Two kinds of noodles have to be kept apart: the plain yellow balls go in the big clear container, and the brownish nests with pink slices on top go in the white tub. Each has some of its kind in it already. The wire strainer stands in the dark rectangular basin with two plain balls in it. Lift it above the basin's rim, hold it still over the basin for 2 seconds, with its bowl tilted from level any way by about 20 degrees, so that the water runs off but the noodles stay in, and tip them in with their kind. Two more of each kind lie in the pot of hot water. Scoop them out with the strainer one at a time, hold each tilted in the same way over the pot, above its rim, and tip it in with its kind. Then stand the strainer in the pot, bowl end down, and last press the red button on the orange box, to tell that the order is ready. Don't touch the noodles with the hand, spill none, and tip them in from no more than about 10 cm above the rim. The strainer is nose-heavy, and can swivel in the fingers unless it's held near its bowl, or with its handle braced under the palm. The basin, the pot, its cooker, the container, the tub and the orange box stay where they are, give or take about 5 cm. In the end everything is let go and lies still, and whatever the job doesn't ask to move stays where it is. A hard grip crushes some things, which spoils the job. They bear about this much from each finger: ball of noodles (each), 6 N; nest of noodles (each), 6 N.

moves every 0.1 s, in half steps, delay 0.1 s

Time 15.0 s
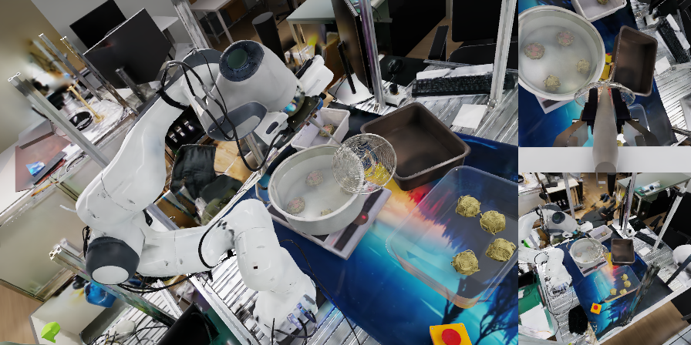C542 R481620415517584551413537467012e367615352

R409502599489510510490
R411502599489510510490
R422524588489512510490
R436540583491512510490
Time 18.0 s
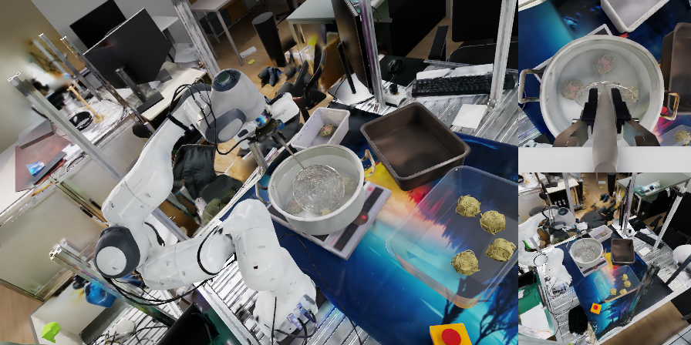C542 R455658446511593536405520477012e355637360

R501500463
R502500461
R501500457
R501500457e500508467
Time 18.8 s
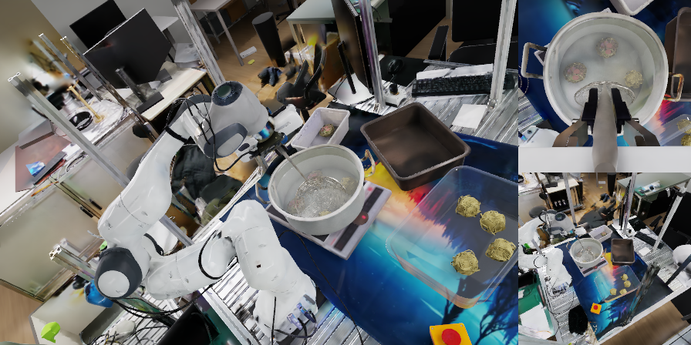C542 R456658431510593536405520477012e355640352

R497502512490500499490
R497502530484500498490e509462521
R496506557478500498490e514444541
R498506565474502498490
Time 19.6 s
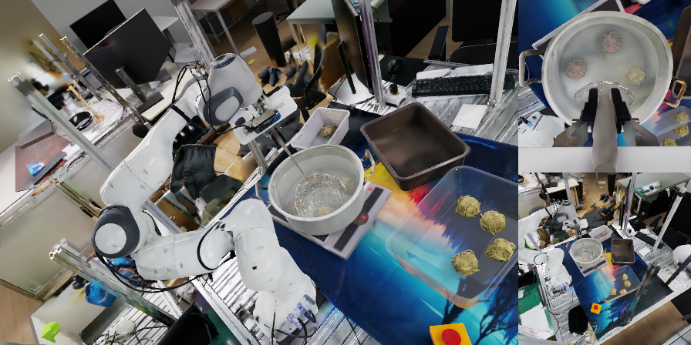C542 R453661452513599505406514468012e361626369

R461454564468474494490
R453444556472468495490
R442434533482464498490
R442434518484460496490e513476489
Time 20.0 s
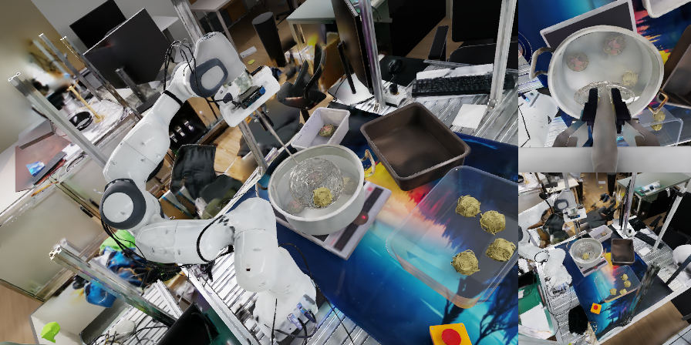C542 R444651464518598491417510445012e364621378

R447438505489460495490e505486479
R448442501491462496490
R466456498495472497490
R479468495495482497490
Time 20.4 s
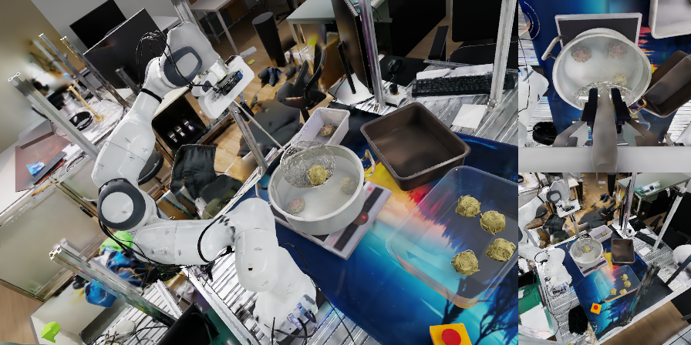C542 R434639465524597491435509424012e366618374

R493490494496492499490
hold
hold
hold
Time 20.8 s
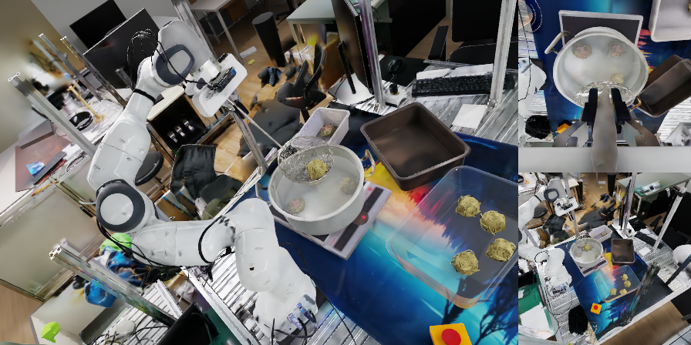C542 R433638464525596490438508422012e366617373

hold
hold
hold
hold
hold
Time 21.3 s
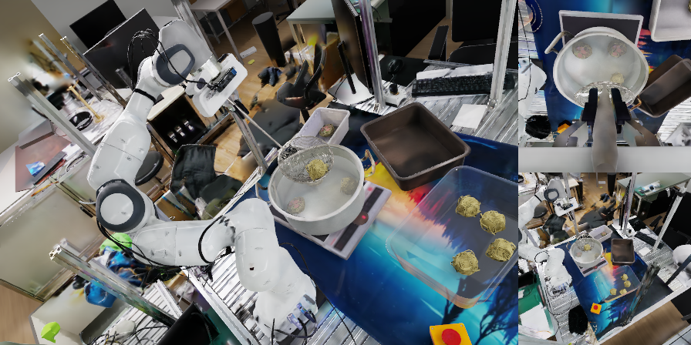C542 R433638464525596490438508422012e366617373

hold
hold
hold
hold
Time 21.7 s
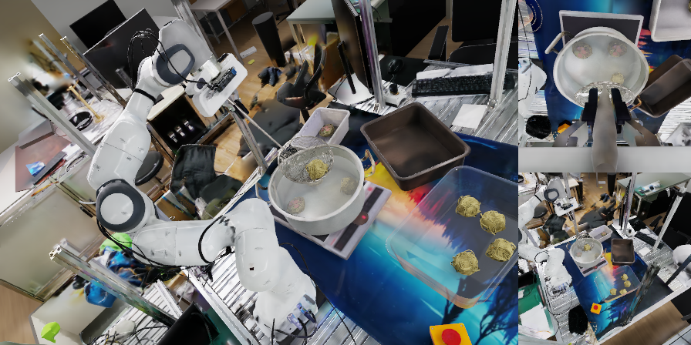C542 R433638464525596490438508422012e366617373

hold
hold
hold
hold
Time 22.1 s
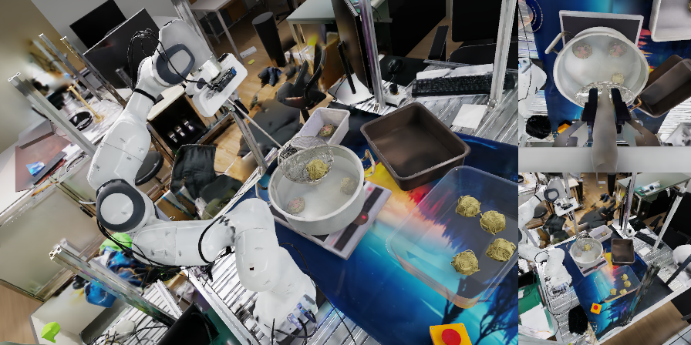C542 R433638464525596490438508422012e366616373

hold
hold
hold
hold
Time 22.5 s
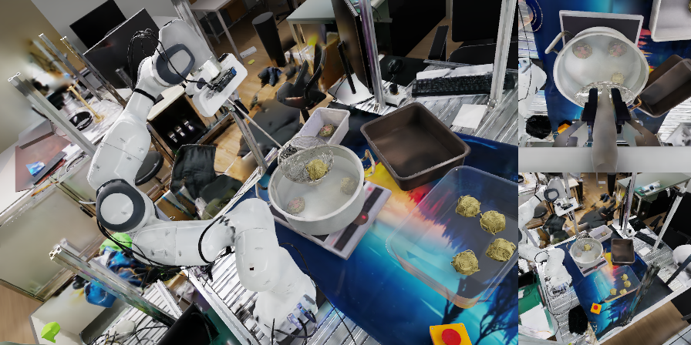C542 R433638464525596490438508422012e366616373

hold
hold
hold
hold
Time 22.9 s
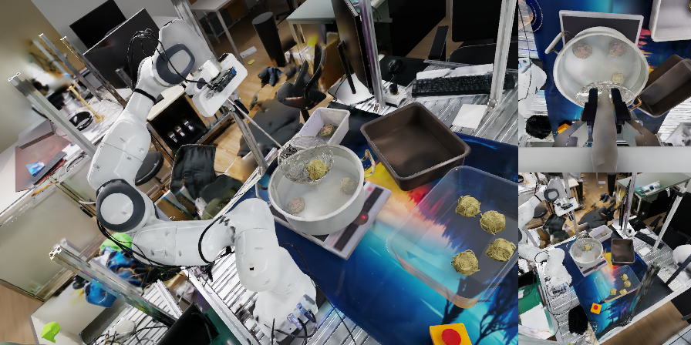C542 R433638464525596490438508422012e366616373

hold
R517500492
R531502483
R567504463503498497490
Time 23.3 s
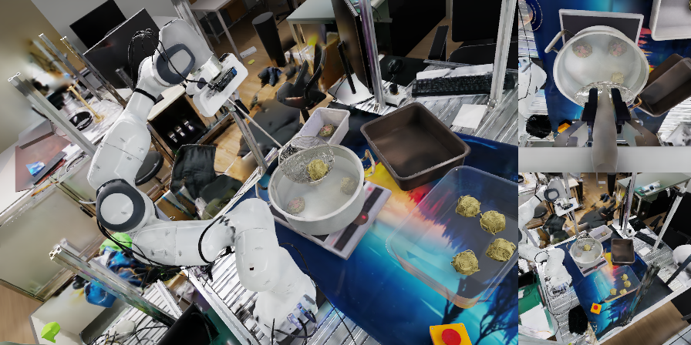C542 R435638463525596490438508422012e366616372

R589506450505496495490
R605508436506496493490
R603510433505498495490
R604508438506498493490
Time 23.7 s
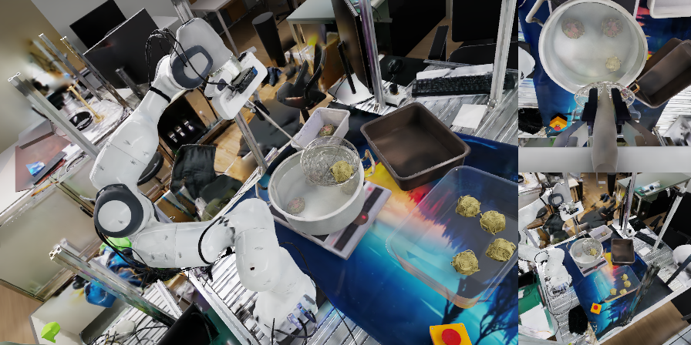C542 R455639451528596493439512422012e366616370

R604506438506498493490
R606506438506496493490e510486492
R606506438505496495490e514480495
R606510438505498495490
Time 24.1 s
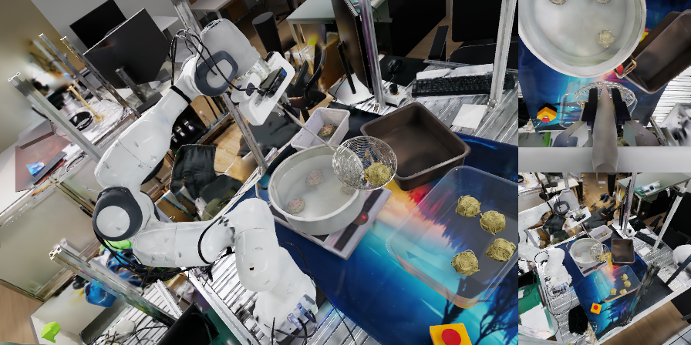C542 R477640438532595497441517421012e368614370

R606512438507498496490
R600524439510498494490
R594536439511498497490
R587552440515496500490
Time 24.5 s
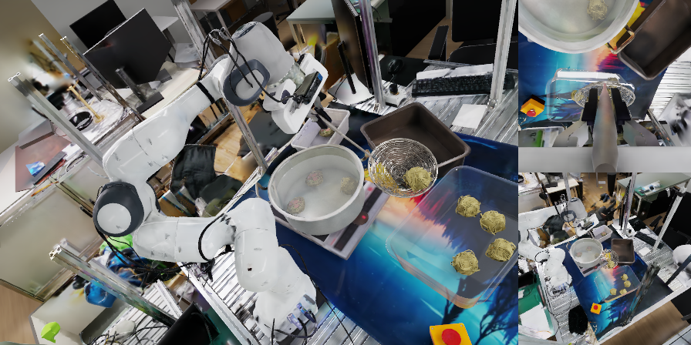C542 R498644425534594502442523422012e373609371

R587558440516496500490e533464490
R580550436522498502490
R571538429526500502490
R551510420537498507490
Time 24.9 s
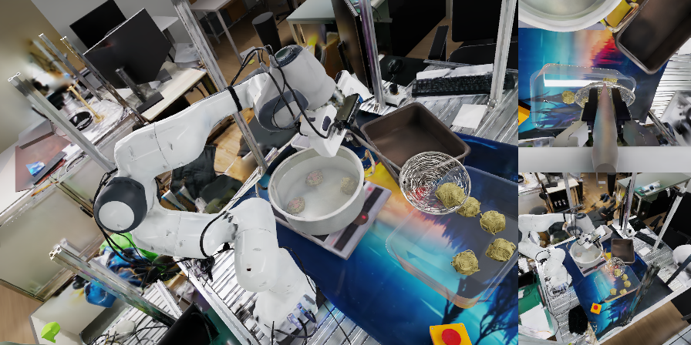C542 R515655411532594516441532426012e380602369

R539496411543498511490
R532492405548498512490
R530494406547498512490
R528498412543498511490
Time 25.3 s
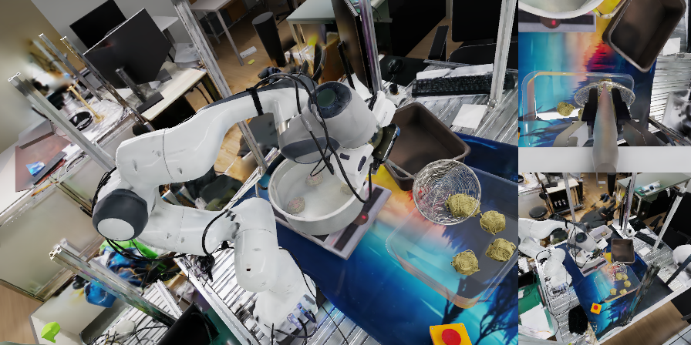C542 R522654391524586545438549439012e388595363

R527498416539498510490
R528502422537500509490
R527506424537500509490
R525508426537498509490
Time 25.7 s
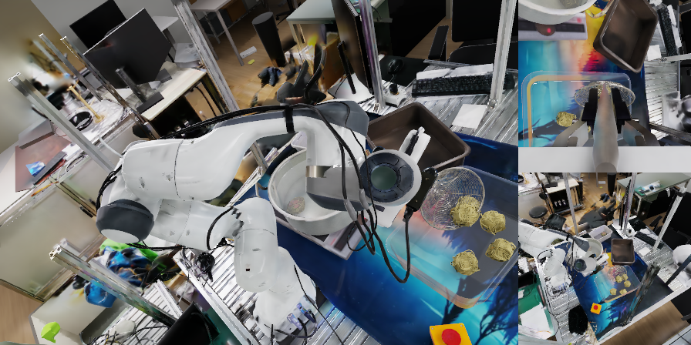C542 R527656373518573566433558453012e401589357

R524508430535498509490
R520508452525498506490
R515504473517498504490
R507498498510500501490
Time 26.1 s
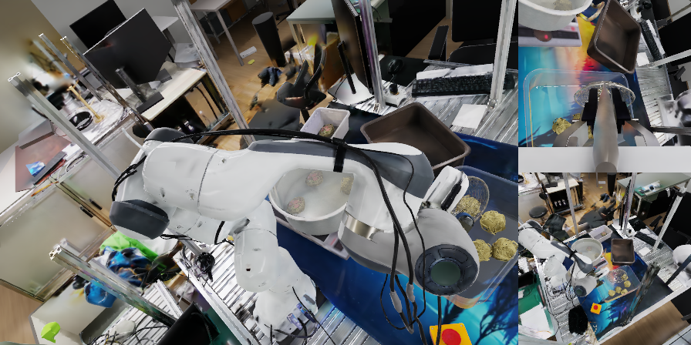C542 R531658361513562578430561463012e414585353

R502494500
R499496506
R500496508
R500498508
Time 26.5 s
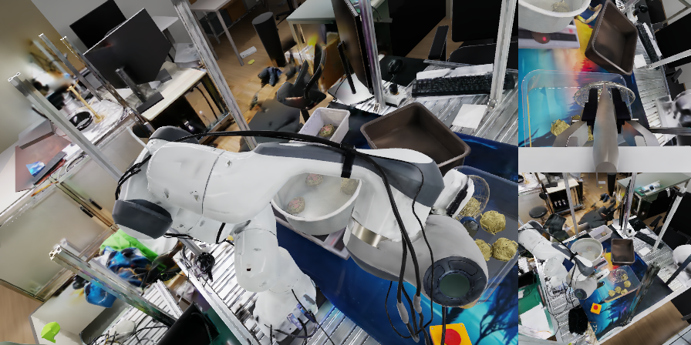C542 R531658360513560579430562464012e416584353

R500498508
R499498506
hold
hold
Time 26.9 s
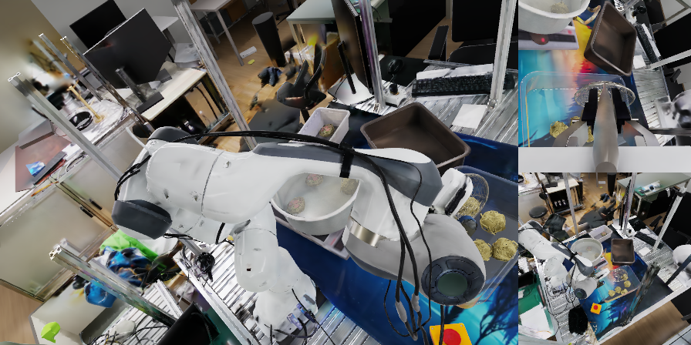C542 R531658361514560579431563465012e416584353

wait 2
R501484502498496501490
R502468507493494502490
R498430518486486505490
R491408527482480506490
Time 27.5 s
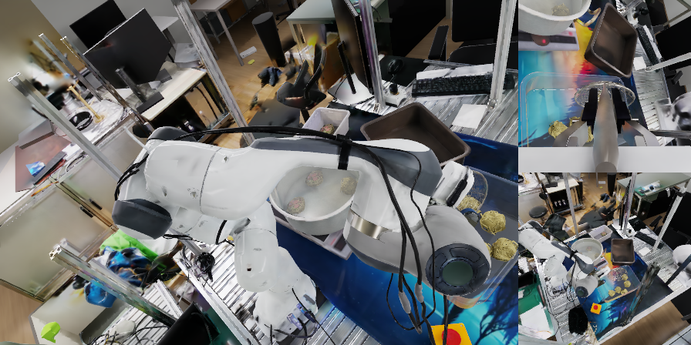C542 R532651363510563577432561459012e415584353

R470400546480472507490
R455408557478468507490
R437422571476466506490
R432422574474464504490
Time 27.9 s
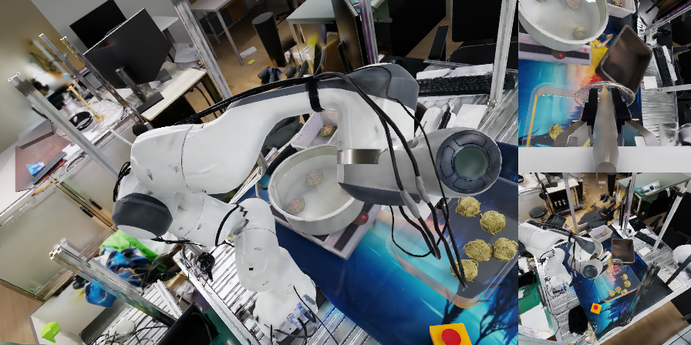C542 R523632375491574566442550436012e412585354

R427432578474464504490
R427438578474466504490
R422460581477468502490
R415474582479470501490
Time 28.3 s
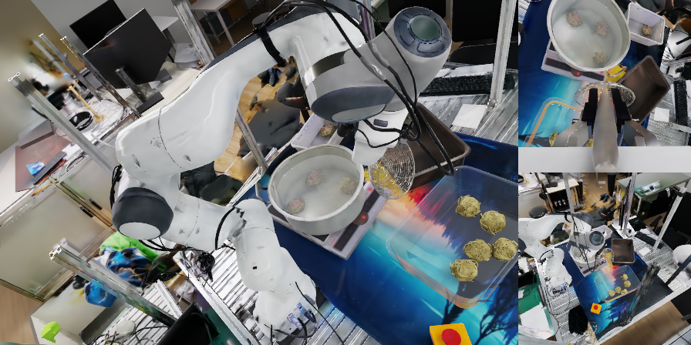C542 R507619393474584548461537415012e408586354

R411494585479474501490
R409502584480474499490
R406506586480474499490e476510488
R407506584480476497490e483508487
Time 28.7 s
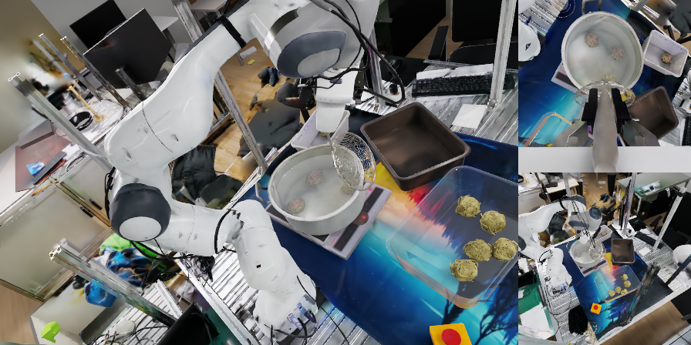C542 R487618411467590530480524405012e403588354

R408508580480476497490
R410512580480476497490
R420532571482476498490
R434550566482476498490
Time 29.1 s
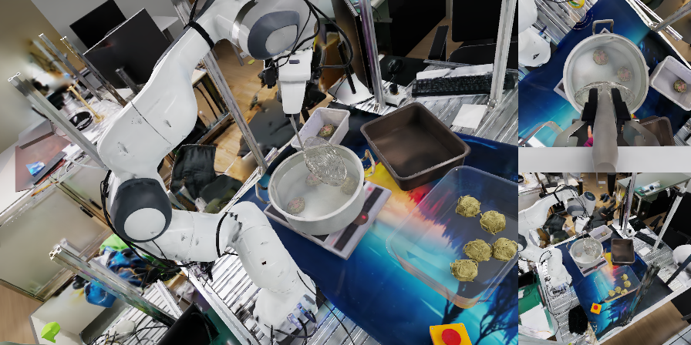C542 R468621428465593511499511401012e400589353

R452574552484478498490
R461586548484480496490
R476566531489486495490
R483542518493490496490
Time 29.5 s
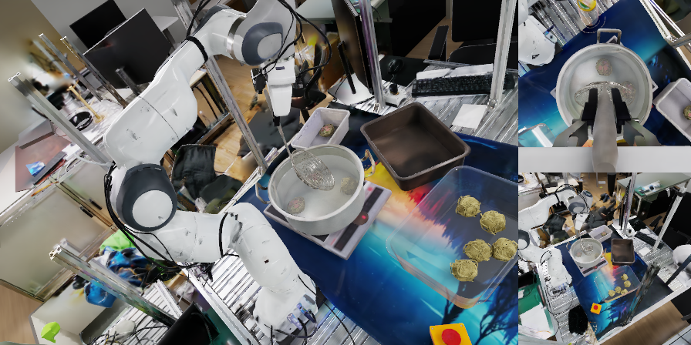C542 R458637438467594496514500401012e401589354

R497512505
R502504499
R504500499
R504500499
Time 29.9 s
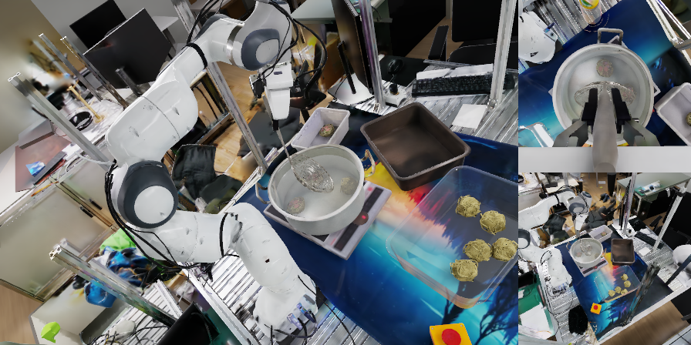C542 R457639439467594495515500401012e401589355

hold
hold
hold
hold
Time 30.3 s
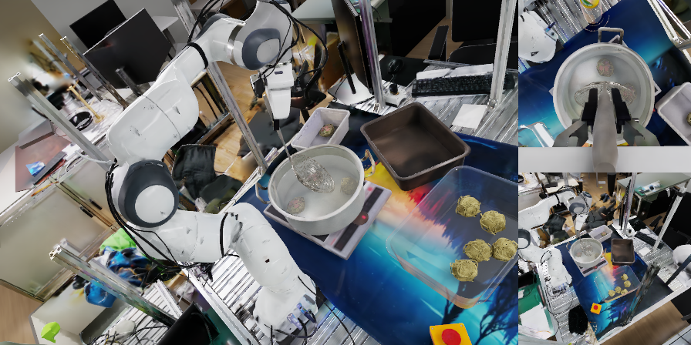C542 R458639439467594494515499401012e401589355

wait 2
R499510498
R499520498
R500546500
R500562502
R498566500
R498558500
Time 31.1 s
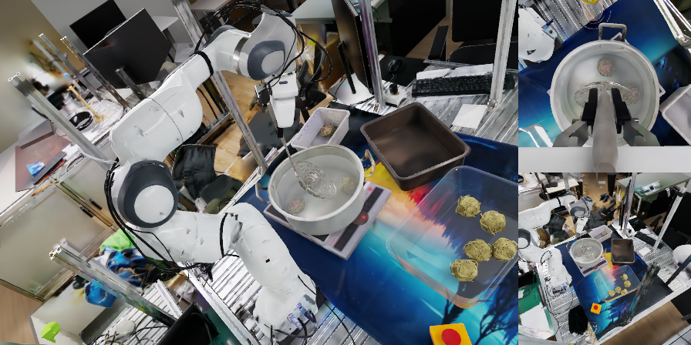C542 R458650438467594493516499401012e400589355

R500540500
R501530502
R509518504
R516512504
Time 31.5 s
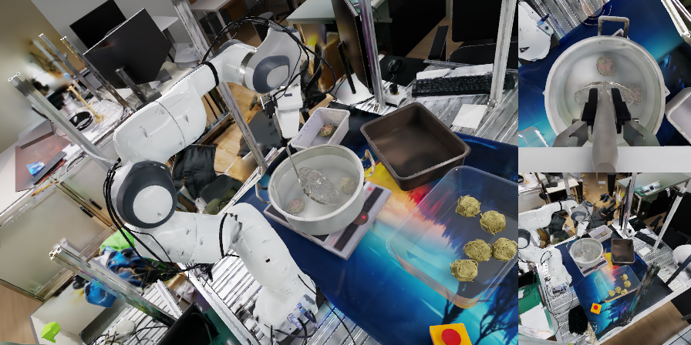C542 R458656438468594494515499401012e400589355

R524506504
R530502503
R533498506
R535500507
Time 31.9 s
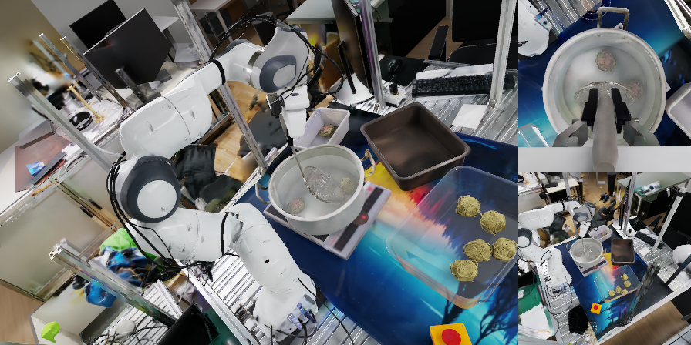C542 R464657439467594494515499401012e403588357

R540500506
R542498506
R542498506
R535500507
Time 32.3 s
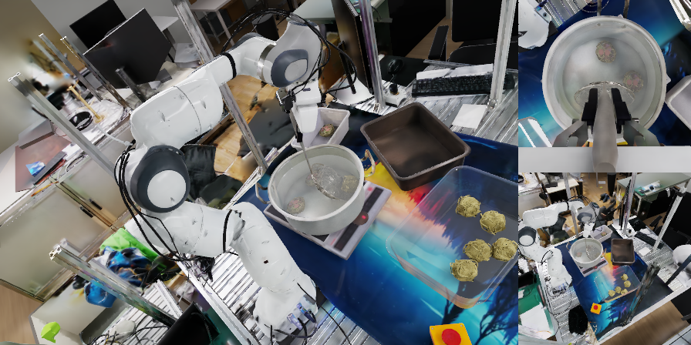C542 R472657440467594494515499401012e408586360

R526500504500502498490
R520498503
R500500500502500492490
R484502498503500488490
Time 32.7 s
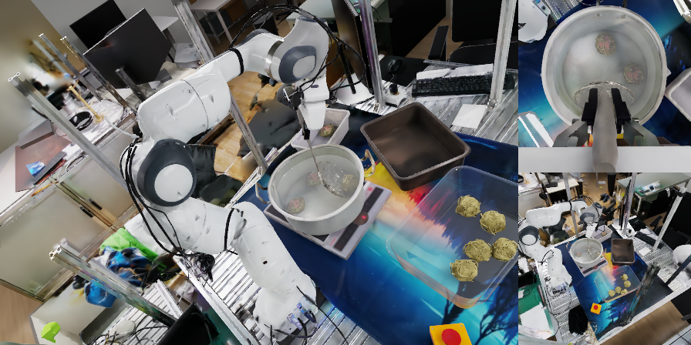C542 R475657441468595495515499401012e409586360

R456508493503500480490
R441510489504500476490
R428516490505500472490
R428518490505502470490
